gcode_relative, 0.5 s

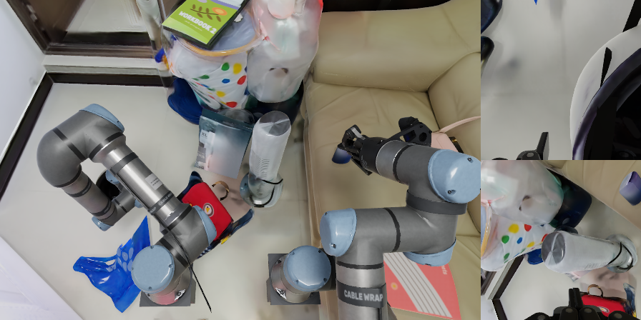R 253 -284 871, 65 21 -73, -56 -52 -65, 0. L 465 443 151, 26 -3 -97, 7 100 -1, 49. Camera -139 -8 1492, 49 -2 -87, -1 -100 2

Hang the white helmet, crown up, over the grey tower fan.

T1 G91 G1 X0.0 Y0.0 Z0.0 A0.0 B0.0 C0.0 S0.1
T2 G91 G1 X-0.2 Y0.0 Z-5.0 A0.0 B0.0 C0.0 S49.9
